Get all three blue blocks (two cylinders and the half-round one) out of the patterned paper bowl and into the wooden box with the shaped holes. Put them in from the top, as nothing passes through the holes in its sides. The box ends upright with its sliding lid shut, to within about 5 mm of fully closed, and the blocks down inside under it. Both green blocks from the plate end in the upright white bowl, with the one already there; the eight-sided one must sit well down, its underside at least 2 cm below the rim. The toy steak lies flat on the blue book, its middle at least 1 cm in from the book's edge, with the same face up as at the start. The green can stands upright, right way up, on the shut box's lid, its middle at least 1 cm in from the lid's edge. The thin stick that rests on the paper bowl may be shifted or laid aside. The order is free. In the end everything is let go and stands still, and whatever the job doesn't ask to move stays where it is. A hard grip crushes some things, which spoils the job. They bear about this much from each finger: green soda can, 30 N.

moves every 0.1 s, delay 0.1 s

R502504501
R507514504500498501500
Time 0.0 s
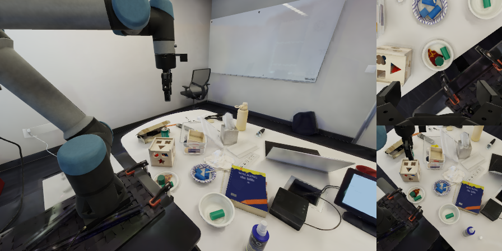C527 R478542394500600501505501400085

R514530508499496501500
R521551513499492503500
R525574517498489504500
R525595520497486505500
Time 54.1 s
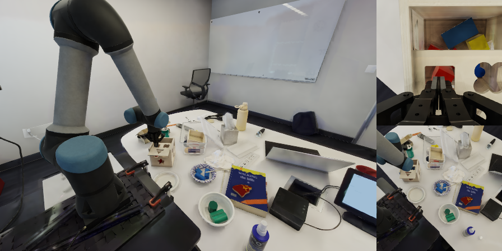C527 R446632440500600500600500491001

R501488492
R501488497
R502490505
R502494512
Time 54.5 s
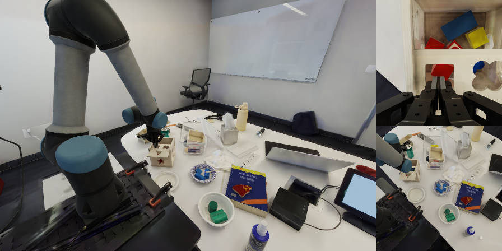C527 R445630438500600500600500491001

R503497518
R502498520
R502500522
R502501523
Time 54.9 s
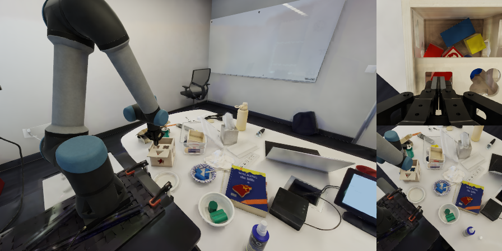C527 R446629441500600501600500491001

R502502524
R502502522
R502502523
R502502523
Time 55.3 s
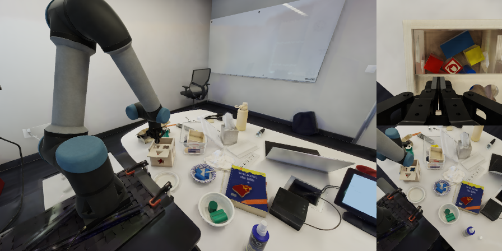C527 R447629447500600501600500491001

R501502523
R501502522
R501508516
R501514510
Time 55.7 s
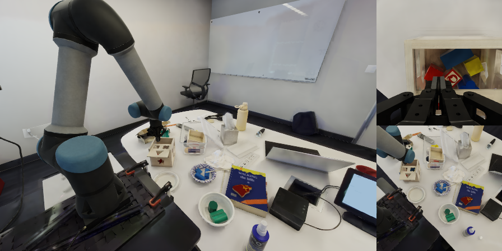C527 R447629452500600501600500491001

R500516505
R500514496
R499510489
R499507483
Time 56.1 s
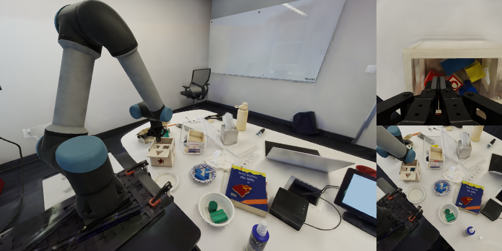C527 R447631454500600501600500491001

R499505478
R499503476
R499501476
R499500476
